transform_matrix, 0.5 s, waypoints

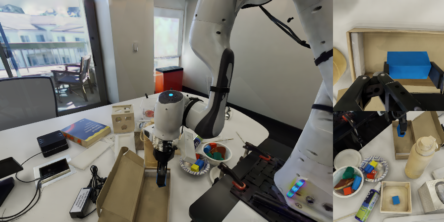R 360 259 121, 8 2 -100, -72 69 -4, 60. Camera 22 541 631, 67 -59 -46, -65 -76 2
matrix: -0.685 -0.724 0.077 0.360 -0.726 0.688 0.017 0.259 -0.065 -0.044 -0.997 0.121; gripper: 0.060

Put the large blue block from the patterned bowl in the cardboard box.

matrix: -0.702 -0.712 0.004 0.350 -0.712 0.702 -0.003 0.344 -0.001 -0.005 -1.000 0.108; gripper: 0.021
